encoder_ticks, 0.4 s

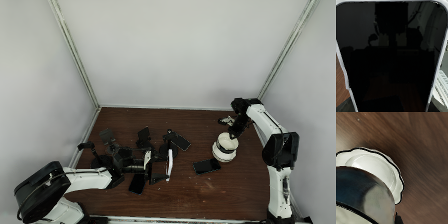R joints 9 131 124 -85 -4 -37, 425 -317 112, -7 6 -100, 71 -69 -9, 5. L joints -44 85 29 49 44 1, 192 51 198, 3 -100 -9, -100 -4 7, 75. Camera -124 49 876, 69 0 -72, 3 -100 2
2153,3543,3455,1077,1999,1631,5,1545,3016,2381,2603,2545,2064,75

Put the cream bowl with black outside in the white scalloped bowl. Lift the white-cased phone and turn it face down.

2150,3544,3469,1063,1997,1629,0,1545,3004,2387,2640,2550,2063,57
